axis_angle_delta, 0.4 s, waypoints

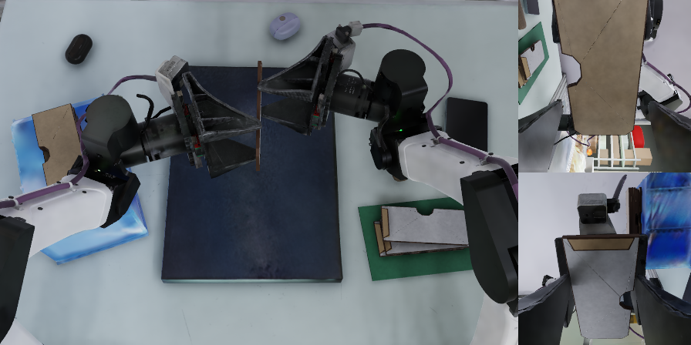R 401 -3 210, 27 96 -2, -5 -1 -100, 62. L 332 22 214, 33 -95 -2, 2 -1 100, 84. Camera -4 2 880, 39 1 -92, 2 -100 0

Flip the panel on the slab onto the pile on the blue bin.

right position: 0.0 -0.1 0.2; gripper: 5.0
left position: 0.5 -0.3 0.0; rotation: -0.08 -0.27 0.96 2.2; gripper: 8.4
